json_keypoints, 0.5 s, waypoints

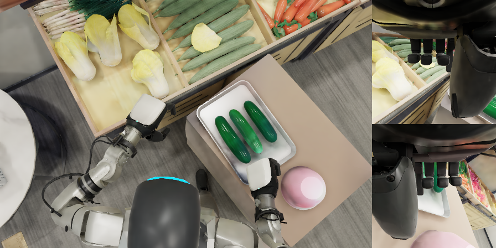R 153 -294 349, 12 -22 -97, 88 48 0, 48, tips -59 71 183, -64 136 187, -53 90 120, -71 98 115, -89 105 108. L 291 43 442, 13 -62 -78, -91 25 -35, 44, tips -27 -72 187, -29 -133 195, -30 -90 129, -51 -94 125, -70 -100 123. Camera 105 -25 1346, 20 2 -98, 9 -100 0
{"right": {"points": [139.0, -268.3, 465.0, 123.3, -310.5, 348.7, 182.7, -277.8, 348.6], "thumb": [-59.0, 70.8, 182.9], "index": [-64.0, 135.7, 187.5], "middle": [-52.9, 90.2, 120.1], "ring": [-70.9, 98.2, 115.0], "little": [-89.1, 105.1, 108.0]}, "left": {"points": [275.1, 116.7, 535.5, 261.7, 50.5, 431.3, 319.6, 34.7, 453.5], "thumb": [-27.4, -72.0, 186.9], "index": [-29.4, -133.3, 194.8], "middle": [-30.1, -90.0, 129.0], "ring": [-50.9, -94.1, 124.7], "little": [-69.7, -100.4, 122.8]}}

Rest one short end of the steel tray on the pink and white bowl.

{"right": {"points": [140.0, -269.0, 461.0, 125.2, -312.8, 345.5, 183.1, -280.3, 344.8]}, "left": {"points": [275.2, 116.8, 535.6, 258.7, 51.4, 430.2, 322.7, 34.0, 454.8], "index": [-29.3, -132.4, 194.5]}}
